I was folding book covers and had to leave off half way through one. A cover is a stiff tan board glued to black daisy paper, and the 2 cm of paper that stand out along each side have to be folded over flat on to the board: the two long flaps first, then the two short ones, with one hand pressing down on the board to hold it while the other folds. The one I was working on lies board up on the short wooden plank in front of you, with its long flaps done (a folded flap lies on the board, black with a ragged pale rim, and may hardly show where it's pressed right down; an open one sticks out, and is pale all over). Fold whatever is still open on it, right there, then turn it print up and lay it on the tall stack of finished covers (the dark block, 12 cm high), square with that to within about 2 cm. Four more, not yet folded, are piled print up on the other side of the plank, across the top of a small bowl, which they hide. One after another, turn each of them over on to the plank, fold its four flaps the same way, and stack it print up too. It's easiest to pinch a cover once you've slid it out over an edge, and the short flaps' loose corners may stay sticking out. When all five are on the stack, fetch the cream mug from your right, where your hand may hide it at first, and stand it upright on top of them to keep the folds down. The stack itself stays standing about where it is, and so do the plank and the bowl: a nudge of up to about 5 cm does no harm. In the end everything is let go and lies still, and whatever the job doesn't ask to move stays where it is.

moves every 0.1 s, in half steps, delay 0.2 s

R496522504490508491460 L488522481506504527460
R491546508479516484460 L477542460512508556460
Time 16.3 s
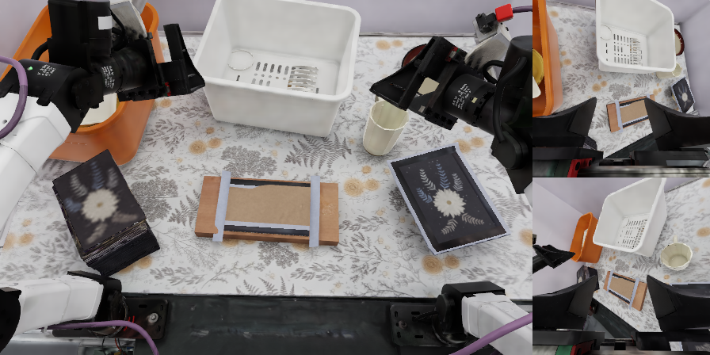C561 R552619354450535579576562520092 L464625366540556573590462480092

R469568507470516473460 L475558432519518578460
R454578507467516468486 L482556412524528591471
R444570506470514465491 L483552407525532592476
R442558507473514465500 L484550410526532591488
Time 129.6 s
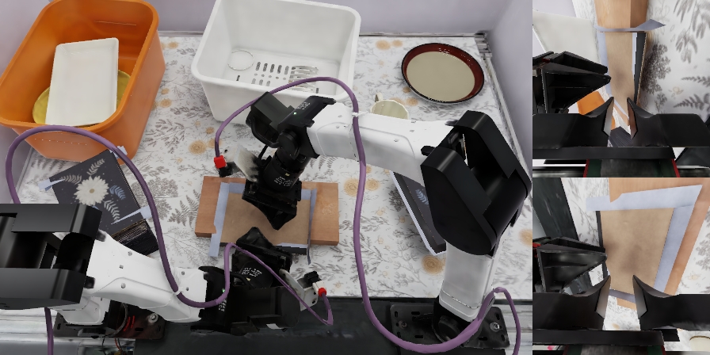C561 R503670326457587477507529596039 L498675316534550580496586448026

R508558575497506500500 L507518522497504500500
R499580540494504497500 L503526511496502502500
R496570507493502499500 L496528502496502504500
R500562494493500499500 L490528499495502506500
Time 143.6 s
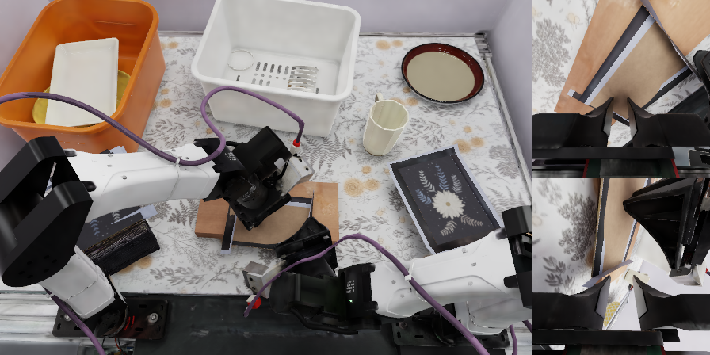C561 R520674318471553579480415549040 L496681327529594519555500416026

R470526500495496503500 L493516496497500506500
R497536495493496493500 L488514492496500507500
R498490493493500502500 L485484489495500509500
R495448493492504509500 L481454485493498510500
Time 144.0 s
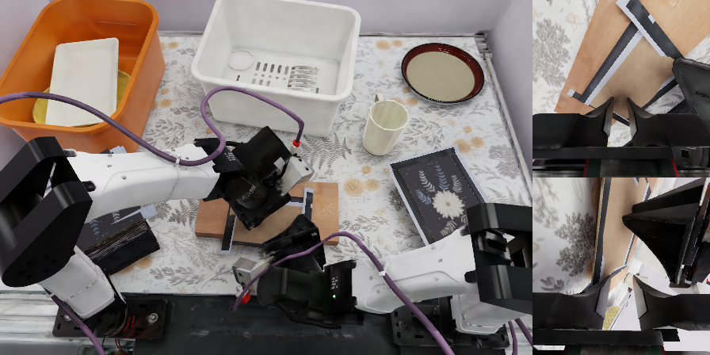C561 R517677320472553580479415549040 L496681327529594519555500416026

R482452466493508534500 L478420456493498505500
R467458438496514561500 L484386434494500495500
R451482414495510571500 L485358409499502483500
R448496400495504568500 L484348392502504477500
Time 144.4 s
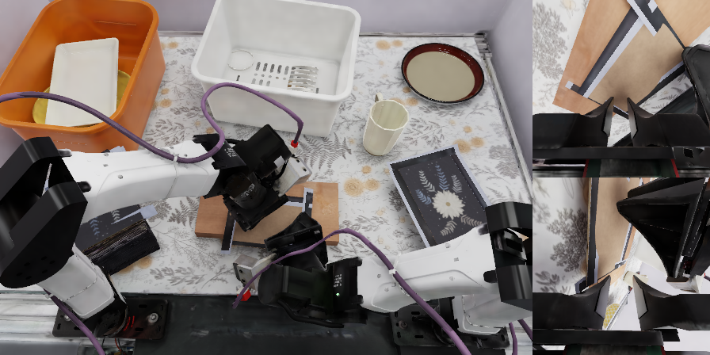C561 R516672318469551581489414550040 L492676323525596516556499417026

R452528425494500548500 L476352382500506476500
R459556450496496529500 L469360381500504476500
R473562497498494509500 L465364386500504473500
R480550528497492500500 L464364390501504472500
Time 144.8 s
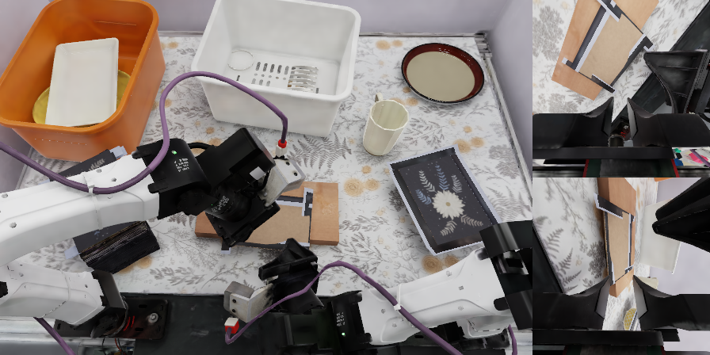C561 R509675305456543579507414551040 L491654307539591517552493415026

R485520543499494501500 L462362396501504466500
R483504546497496503500 L463360400498504463500
R486504531496496502500 L465364404496506459500
R493508520494496500500 L469366408493510459500
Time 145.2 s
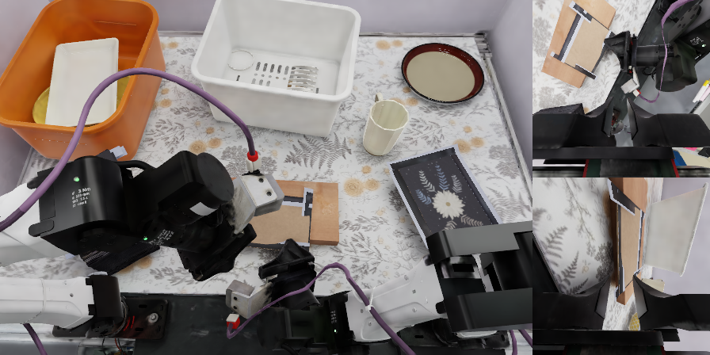C561 R510681312459542581507413549040 L487634288557581513543484411026

R493512507493494499500 L474380418492512461500
R493514499493494499500 L479390428491514462500
R490512493493492499500 L483410444493512469500
R488510492494492500500 L482420454493514472500
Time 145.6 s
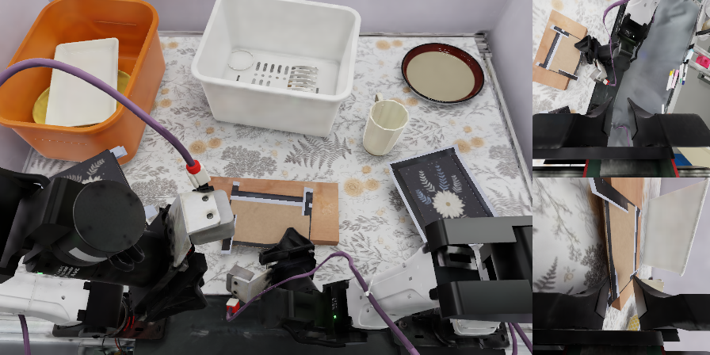C561 R510680315460542581507413549040 L483616272574568501527471408026

R488510492494492500500 L489440479496506480500
R488510492494494500500 L494458497499500486500
R490510493494494500500 L497472506501496490500
R494506495 L499476507502496491500
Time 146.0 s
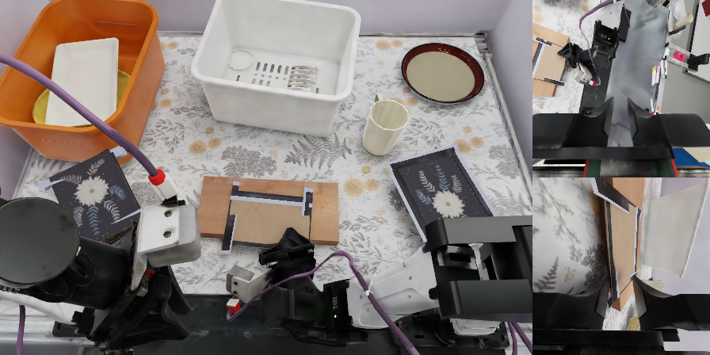C561 R510681315458543580506413550040 L481609266579561492518466408026

R494502497 L499476507502496491500
L499476507502498491500
L499478507502498491500
L499486504503498494500
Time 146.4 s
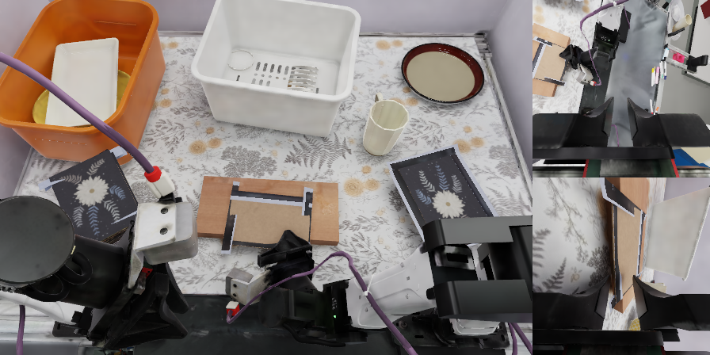C561 R509682314457545578505415552040 L481608266579561493518466408026

L499492504
L499496501
hold
hold
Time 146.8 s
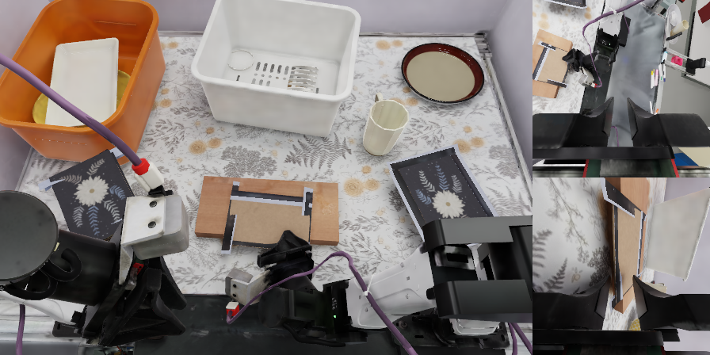C561 R509682314457545578505415552040 L481606267581559494518466408026

hold
hold
R500492500500500500494
R499486501501500499494
R496480502500500500487
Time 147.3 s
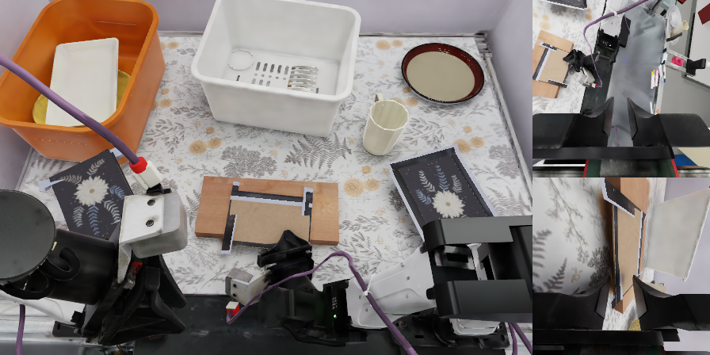C561 R509682314457545578505415552039 L481606267581558495518466408026

R493476502501500501487
R492472500501500501487
R490472499500500500487
R497474500501500496488
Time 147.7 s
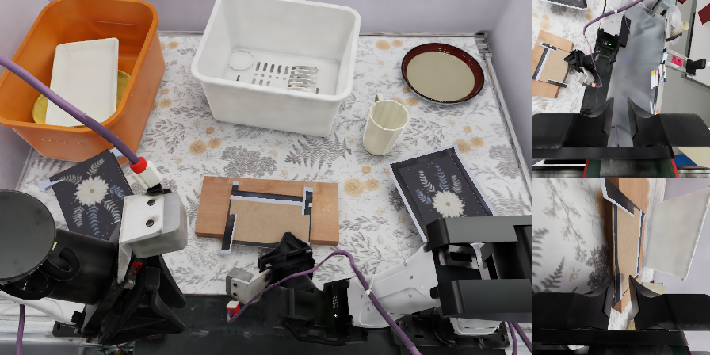C561 R509681314457545578505414551022 L481606267581558495518466408026

R504474501500500492490
R513460504499500489492
R519446506499500486493
R508416509500502497494
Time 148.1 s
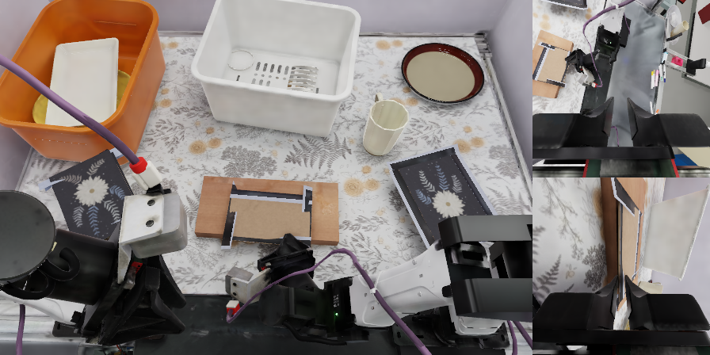C561 R510678314458545578502414551010 L481606267581558495518466408026

R493398510499502507495
R490424505497500506495
R492456500
R499486499
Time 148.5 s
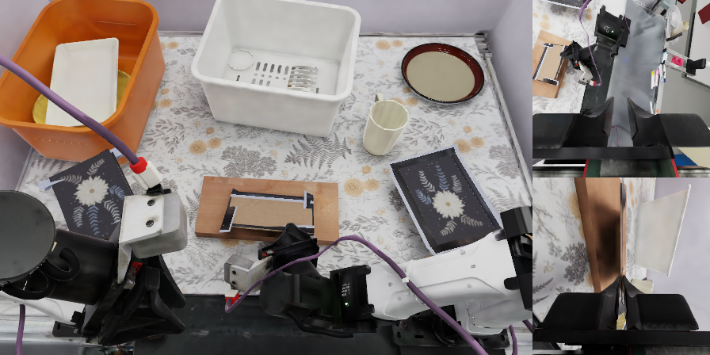C561 R509665316457543579507414550003 L481606267581558495518466408026

R501498499498498493500
R499494499499500499504
R496492499
R494490497
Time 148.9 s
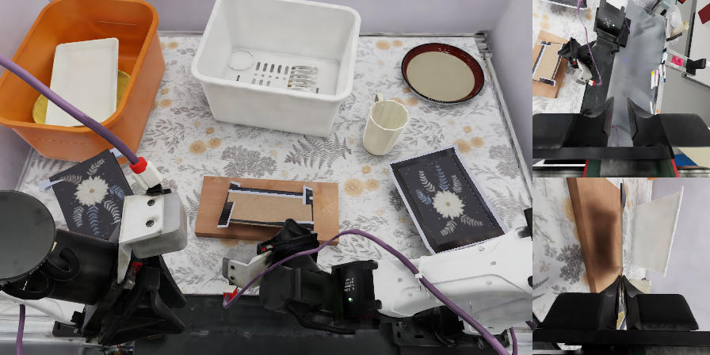C561 R510664316458544579505414551003 L481606267581558495518466408026

R493488499
R493490499
R497494500
R499498499
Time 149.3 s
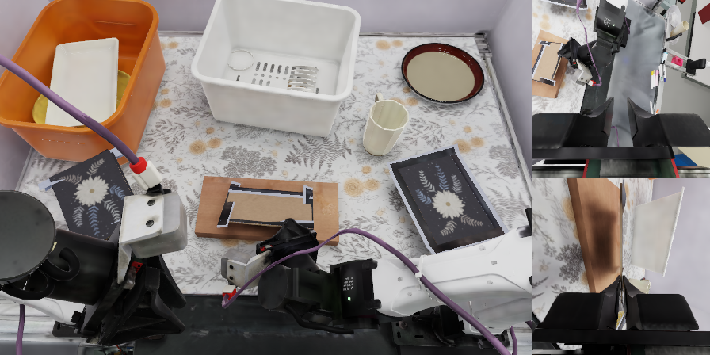C561 R509663316458545579505414551003 L481606267581558495518466408026

hold
R480480493480502514500
R460464488458504526500
R433432488439508545500
R419416489425510557500
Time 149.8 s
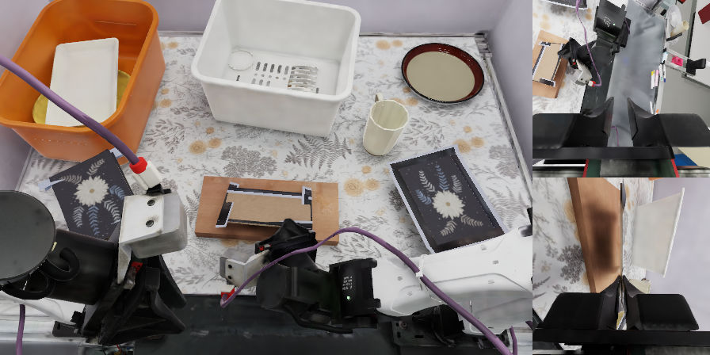C561 R507661316456548576508418556003 L481606267581558495518466408026

R418432486415510556500
R417454479407510553500
R418462478402508552500
R412464475398508551500
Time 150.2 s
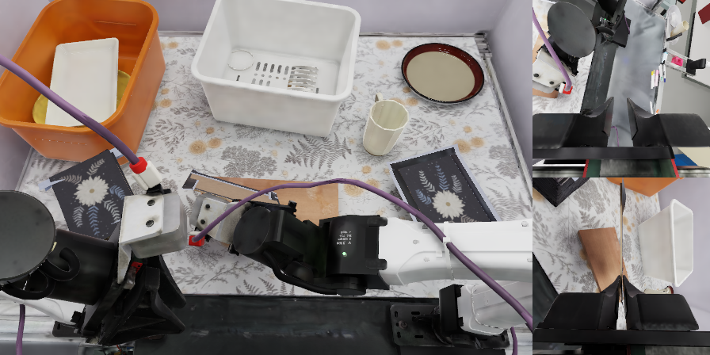C561 R493643318443554562537449578003 L481606267581558495518466408026

R410456478397508553500
R405442480394508556500
R396438482393508554500
R389438484390506554500
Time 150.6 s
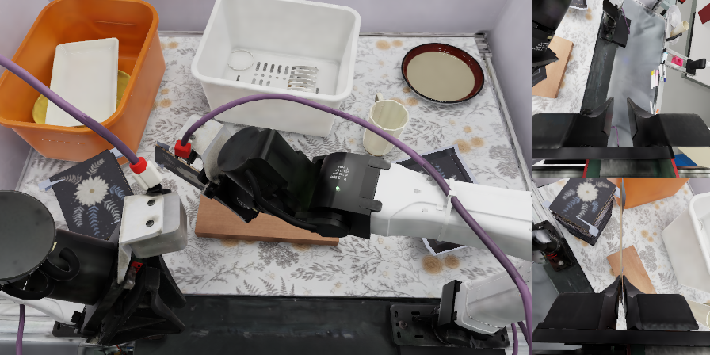C561 R480632319431558542551499586003 L481606267581558495518466408026

R376458489389502549500
R366476493389498546500
R362506498392496537500
R358520502393496533500
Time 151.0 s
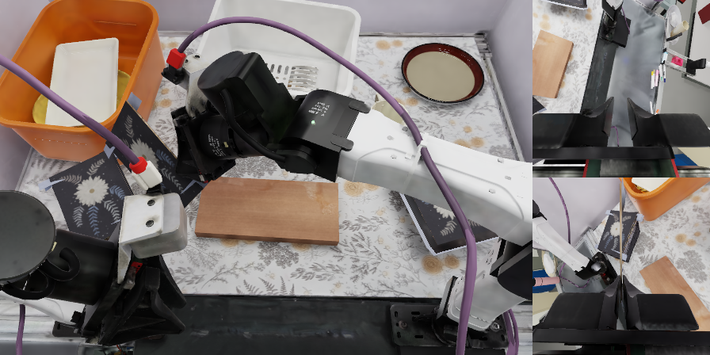C561 R464622322418553521551551569003 L481606267581558495518466408026

R364528508410496529500
R369528514424496528500
R404536505456496522500
R432544495484496518500
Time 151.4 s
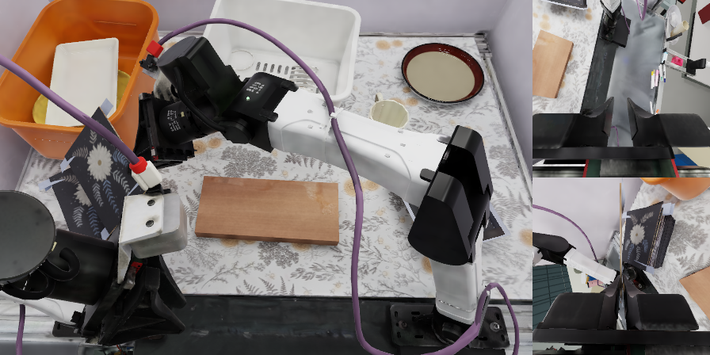C561 R444630326413549500546581535003 L481606267581558495518466408026

R465536488499494513500
R481528485505492512500
R489538485502492507500
R492546482500492503500
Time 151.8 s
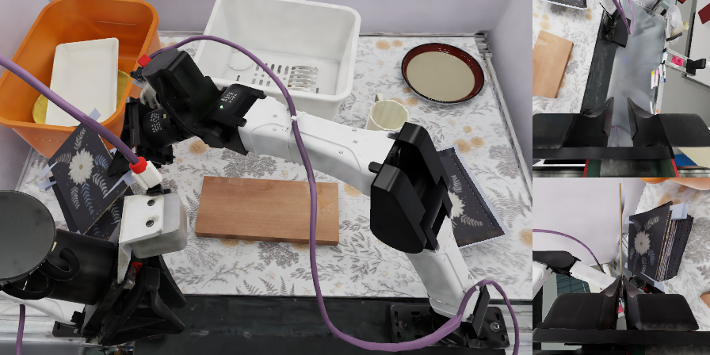C561 R438635327411545498542586528003 L481606267581558495518466408026

R493534481500492503500
R492522482502492504500
R491516484502492504500
R491516484502492504500
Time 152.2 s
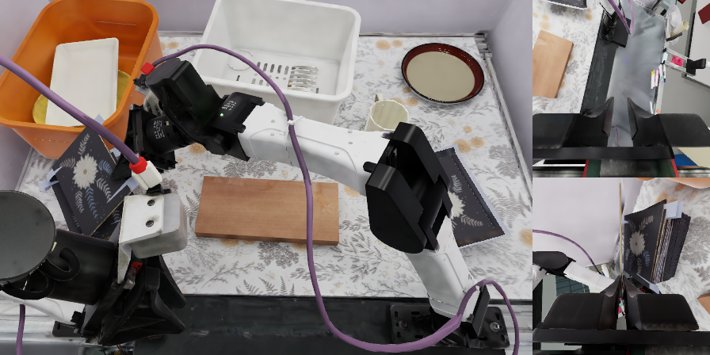C561 R438639327411545497543586528003 L481606267581558495518466408026

R492516482502492504500
R492516482500492503500
R493516483500492503500
R494510486500492503500
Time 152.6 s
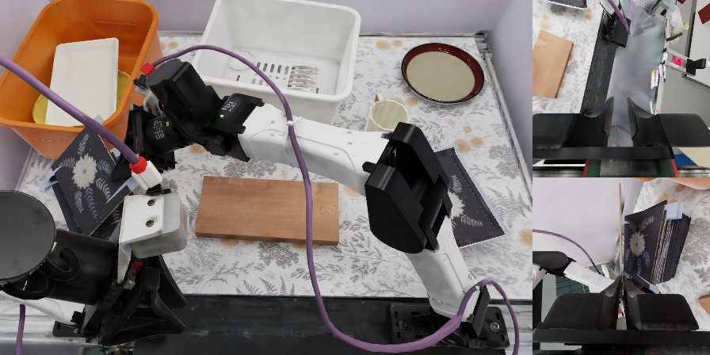C561 R438639327411545497542586528003 L481606267581558495518466408026

R495510493
R499510499
R500512503
R502514504
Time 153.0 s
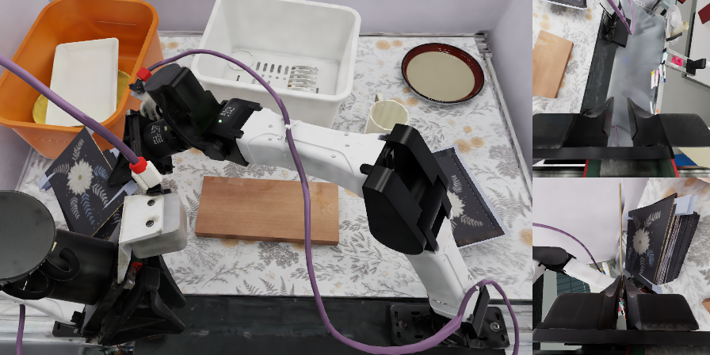C561 R437639325410542494539587530003 L481606267581558495518466408026

R503510503
R503506503
hold
R500498503
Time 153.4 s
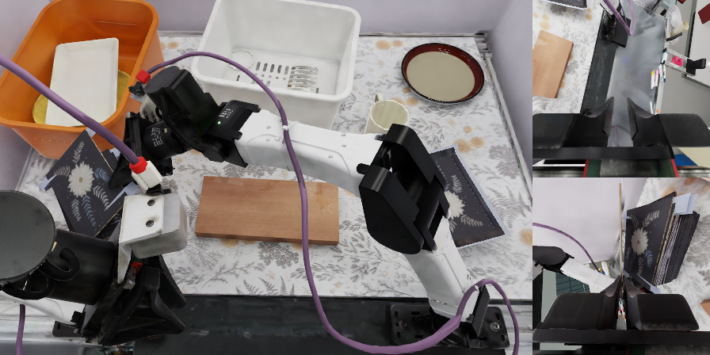C561 R437641325410543494540587530003 L481606267581558495518466408026

R500496503
R500496503
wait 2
R500512500508502488530 L500500500500500500510
R499526501514502478530 L500500500500500500510
R500538506520504475524 L500500500500500500507
